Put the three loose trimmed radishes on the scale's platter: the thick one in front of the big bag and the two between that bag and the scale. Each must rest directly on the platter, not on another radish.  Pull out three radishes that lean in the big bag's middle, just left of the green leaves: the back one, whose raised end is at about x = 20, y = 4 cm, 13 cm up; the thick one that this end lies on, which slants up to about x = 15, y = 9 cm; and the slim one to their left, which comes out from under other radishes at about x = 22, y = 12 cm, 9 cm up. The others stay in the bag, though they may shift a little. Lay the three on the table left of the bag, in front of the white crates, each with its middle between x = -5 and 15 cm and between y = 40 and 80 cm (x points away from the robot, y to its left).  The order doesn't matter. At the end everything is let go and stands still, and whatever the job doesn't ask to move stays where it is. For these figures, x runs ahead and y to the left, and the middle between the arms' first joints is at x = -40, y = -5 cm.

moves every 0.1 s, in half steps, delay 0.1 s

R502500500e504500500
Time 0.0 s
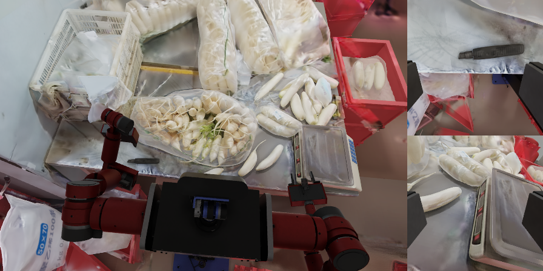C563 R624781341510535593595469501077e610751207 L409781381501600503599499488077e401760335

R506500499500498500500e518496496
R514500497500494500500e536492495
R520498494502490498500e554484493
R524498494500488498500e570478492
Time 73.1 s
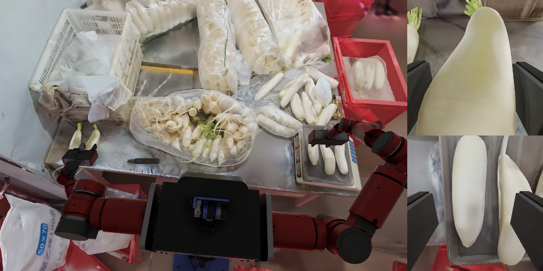C563 R653778379513598515599489489058e640659321 L343820396505552585600500494058e384774286

L500506502
hold
L500502500
L500504500
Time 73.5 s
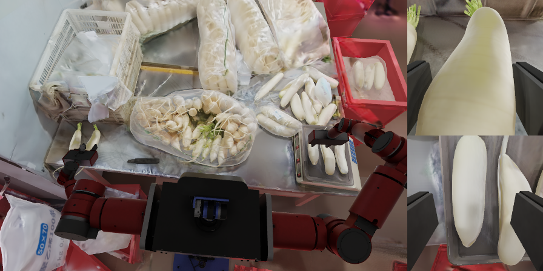C563 R653778379513598515599489489058e640659321 L343821397505551586600499494058e384774286

hold
hold
hold
hold
L498498500500500500514
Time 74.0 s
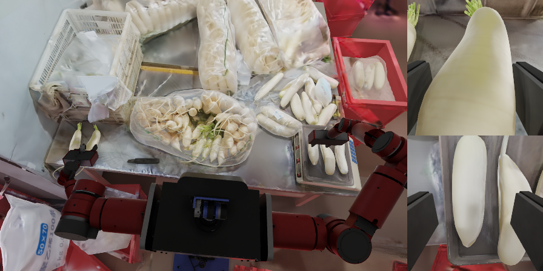C563 R653778379513598515599489489058e640659321 L343821397505551586600499494058e384774286

L500498500500500500510
L500500500500500500506
hold
hold
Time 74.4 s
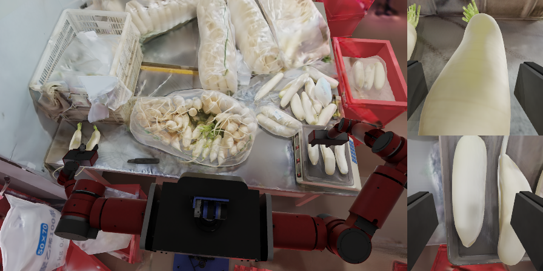C563 R653778379513598515599489489058e640659321 L343821397505551586600499494069e383774286

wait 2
L500454500
L500408500
L513426493486504503500
L527460487472510505500
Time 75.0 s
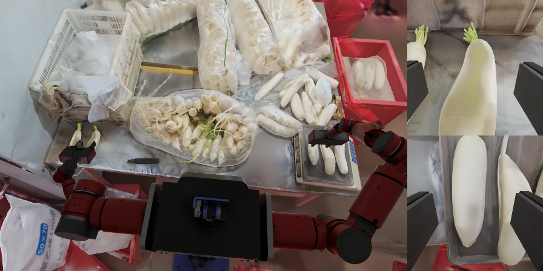C563 R653778379513598515599489489058e640659321 L344810396506553584600499494069e383774286

L531466489468512505500
L531464489468510505500
L531464491470510507500
L531464491470512507500
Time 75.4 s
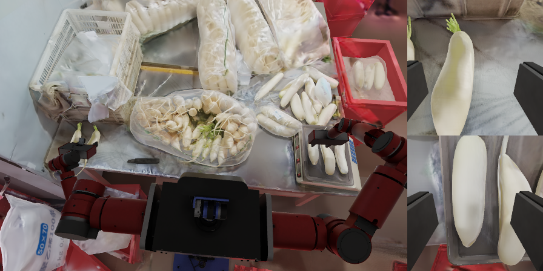C563 R653778379513598515599489489058e640659321 L350804393510570570599499487069e379773289

L531464489470512505500
L529464489470512505500
L529464491470512505500e474472565
L529462491470510505500e481470572
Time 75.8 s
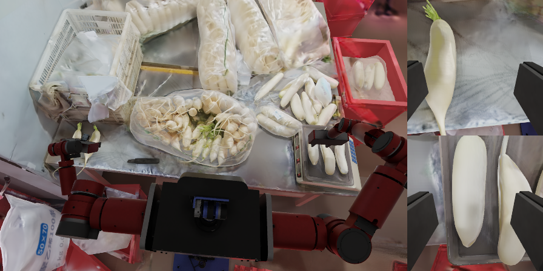C563 R653778379513598515599489489058e640659321 L358797389513587547597498478069e370767300

L531462491470510505500
L531464491470512505500
L518476498484506501500
L502490504
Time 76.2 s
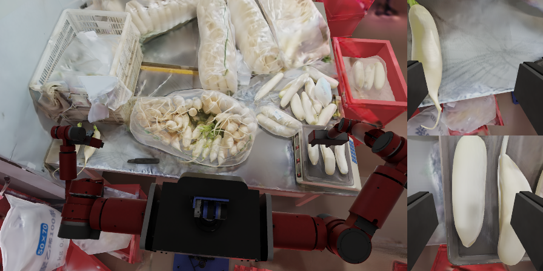C563 R653778379513598515599489489058e640659321 L364790387513595527596495471069e366761313

hold
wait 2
L512504501498504500500e505502506
L544512502496510498500e521508514
L589518506494520497500e543514526
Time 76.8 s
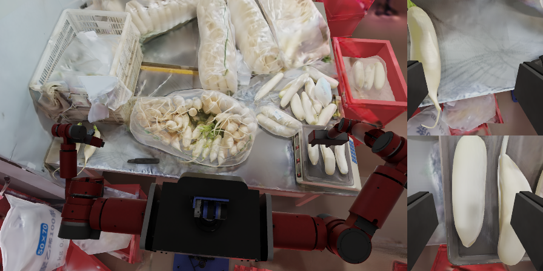C563 R653778379513598515599489489058e640659321 L367790387514596525595494469069e368760315

L633516510491532495500e566518540
L668506511491540495500e587516552
L692488512496546496500e604510559
L708464509502552498500e618502559
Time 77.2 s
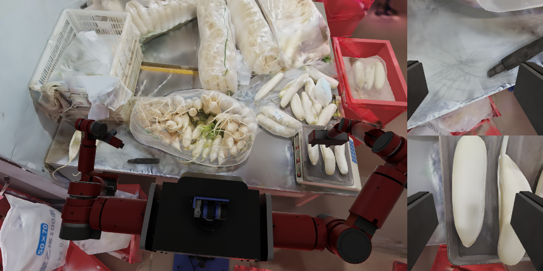C563 R653778379513598515599489489058e640659321 L396793388520597514585490448069e382763324

L713438504510556499500e628490558
L709416499516556501500e632476556
L694400490520554502500e631462548
L673390482524550502500e622454539
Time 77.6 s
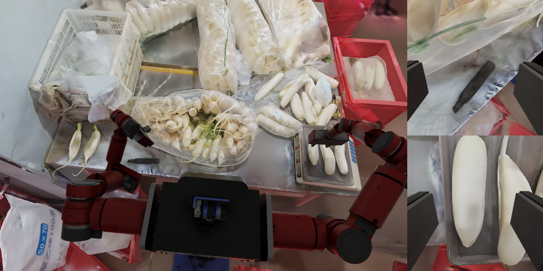C563 R653778379513598515599489489058e640659321 L438779388524596512557496418068e408760335

L648390476526542502500e609450528
L616402475524534502500e590452518
L582422478520526500500e567462512
L549452485512514499500e539476504
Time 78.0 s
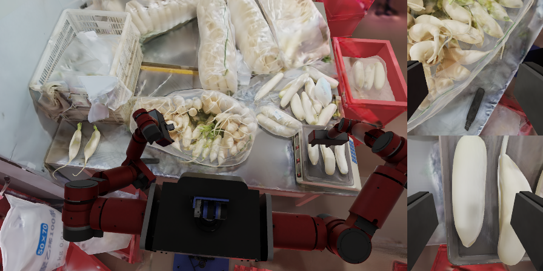C563 R653778379513598515599489489058e640659321 L466759383526594521532513406068e428751341

L520482494504506500500e514490503
L504496498
hold
hold
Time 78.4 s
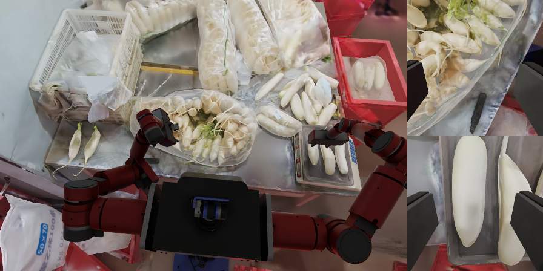C563 R653778379513598515599489489058e640659321 L470755382527593523527516405068e432749342

hold
L502504504502500502500e500502498
L509518515505500508500e504504496
L517538527507502515500e507510489
L519556536510506521500e509514485
L520570546515510529500e510516483
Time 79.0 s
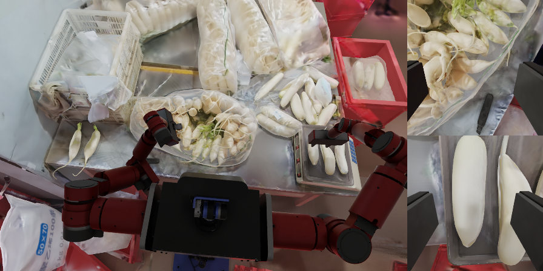C563 R653778379513598515599489489058e640659321 L472760387520594528525523406068e433750340

L519580552522514538500e512518479
L517582555526522546500e514518477
L515580553529530552500e516518474
L519570549531536555500e516518472
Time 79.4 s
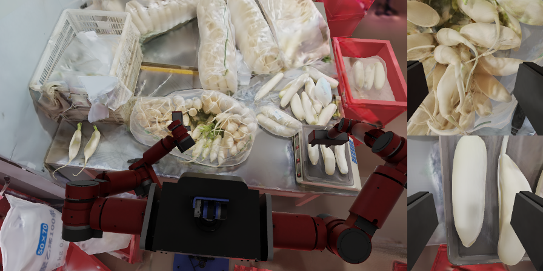C563 R653778379513598515599489489058e640659321 L476776399497590544502544410068e436753336

L524560542531540557500e516518472
L529548533529544556500e514516475
L534538523525544550500e510514477
L535530513522538542500e508512481
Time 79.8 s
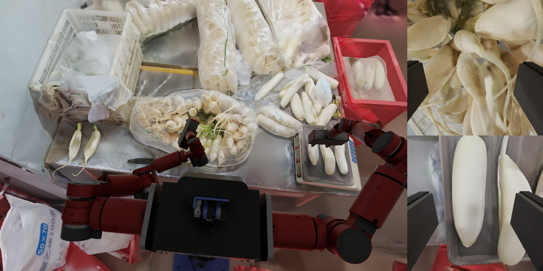C563 R653778379513598515599489489058e640659321 L482787408481571568454555430068e439757331

L531520507515530533500e509508485
L520512502508518521500e507504491
L508506499503506508500e504502496
hold
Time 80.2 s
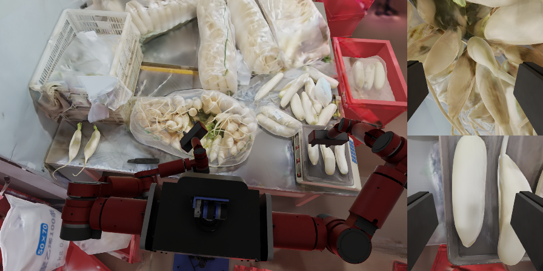C563 R653778379513598515599489489058e640659321 L487790410481560578432549445068e440758328

hold
hold
hold
L491506495500500500472
L481512492502500500472
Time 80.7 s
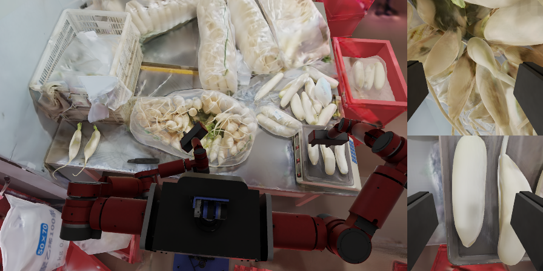C563 R653778379513598515599489489058e640659321 L487791410481560578432549446061e440759328

L477516492500500500487
L484518505e501518470
L492518517e514512473
L495524514
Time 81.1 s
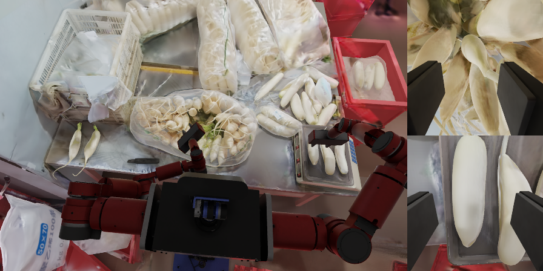C563 R653778379513598515599489489058e640659321 L484793410482559578432550446041e438762325

L494518521
L492514523
L492514523
L494514523e506496499
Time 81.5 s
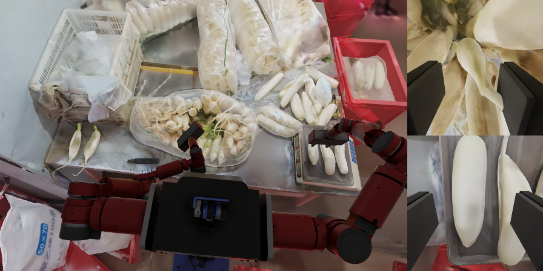C563 R653778379513598515599489489058e640659321 L483797414482560578432549446041e438761325

L494514521e508498497
L495514514
L495510516
L497508516
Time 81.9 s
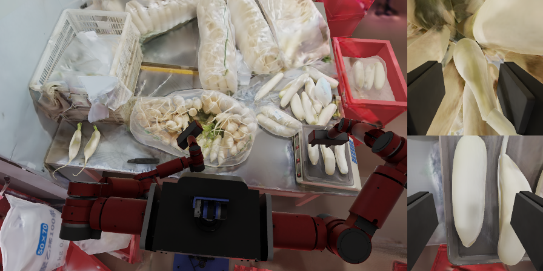C563 R653778379513598515599489489058e640659321 L482800418482560578432549446041e439760326

L497508514
L497506512
L497506512
L497506510
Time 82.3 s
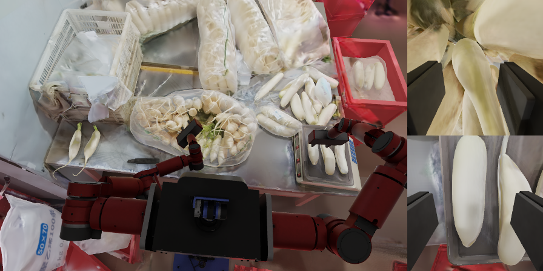C563 R653778379513598515599489489058e640659321 L481802421482560578432549446041e439759327

L499504508
L499504508
L499504508
L499504508
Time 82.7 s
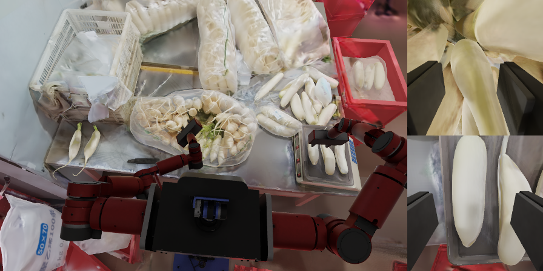C563 R653778379513598515599489489058e640659321 L481803423481560578432549446041e440758328

L499502506
L499502506
L499502506
L498502504
